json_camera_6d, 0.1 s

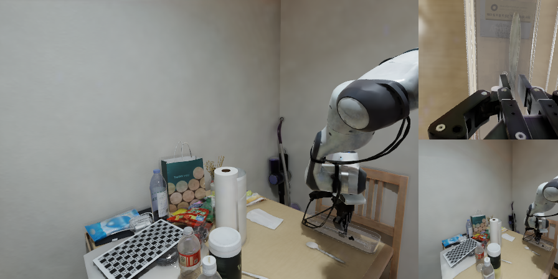R 543 378 825, 11 97 20, 79 -21 57, 18. Camera 539, -4 -99 -15
{"arm": {"position": [0.543, 0.378, 0.825], "rotation": [-0.600, -0.100, 0.794, 0.793, -0.207, 0.573], "gripper": 0.018}}

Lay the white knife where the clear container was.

{"arm": {"position": [0.543, 0.384, 0.823], "rotation": [-0.600, -0.094, 0.794, 0.793, -0.202, 0.575], "gripper": 0.000}}
